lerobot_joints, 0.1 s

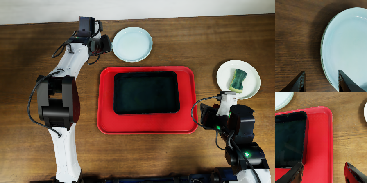R joints 0 37 23 -26 -7 13, 251 -224 156, 76 13 -63, -2 -98 -22, 47. L joints -7 134 106 -28 14 -18, 569 145 75, 50 -30 -81, 4 -93 37, 37. Camera 21 21 916, 37 0 -93, -4 -100 -2
{"right_j1.pos": -0.1, "right_j2.pos": 37.5, "right_j3.pos": 23.5, "right_j4.pos": -25.6, "right_j5.pos": -7.3, "right_j6.pos": 12.6, "right_grip.pos": 51, "left_j1.pos": -6.6, "left_j2.pos": 133.6, "left_j3.pos": 105.6, "left_j4.pos": -28.2, "left_j5.pos": 14.1, "left_j6.pos": -18.0, "left_grip.pos": 40}

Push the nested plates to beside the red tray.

{"right_j1.pos": -0.1, "right_j2.pos": 37.5, "right_j3.pos": 23.4, "right_j4.pos": -25.6, "right_j5.pos": -7.3, "right_j6.pos": 12.6, "right_grip.pos": 52, "left_j1.pos": -6.6, "left_j2.pos": 134.5, "left_j3.pos": 107.2, "left_j4.pos": -28.6, "left_j5.pos": 15.9, "left_j6.pos": -17.3, "left_grip.pos": 40}
